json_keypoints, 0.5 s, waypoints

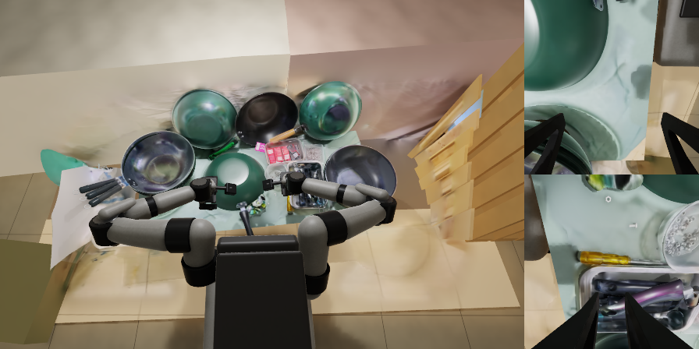R 360 -135 146, 7 1 -100, 99 8 7, 23. L 312 187 193, 3 2 -100, -100 -2 -3, 89. Camera -157 -1 1313, 46 -2 -89, -2 -100 1
{"right": {"points": [352.0, -136.2, 265.7, 338.8, -136.6, 144.5, 381.6, -133.2, 147.5]}, "left": {"points": [308.3, 184.8, 313.2, 257.3, 185.7, 191.6, 366.6, 187.7, 194.9]}}

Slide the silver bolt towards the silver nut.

{"right": {"points": [379.2, -98.0, 188.5, 369.1, -96.1, 66.9, 411.8, -89.4, 71.2]}, "left": {"points": [308.3, 184.8, 313.2, 257.3, 185.7, 191.6, 366.5, 187.7, 194.9]}}
